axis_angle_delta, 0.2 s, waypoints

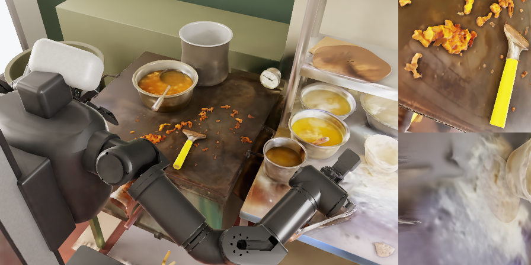R 404 -733 72, 59 -36 -72, -52 -85 -1, 56. L 334 77 73, 33 -62 -71, -89 -46 0, 92. Camera -446 -608 1006, 67 30 -68, 43 -90 2

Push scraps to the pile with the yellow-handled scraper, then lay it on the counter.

right position: -2.0 19.1 -3.0; rotation: 0.27 0.48 0.83 22.3; gripper: 5.5
left position: 0.0 0.0 0.0; rotation: -0.51 0.73 -0.45 0.6; gripper: 9.2
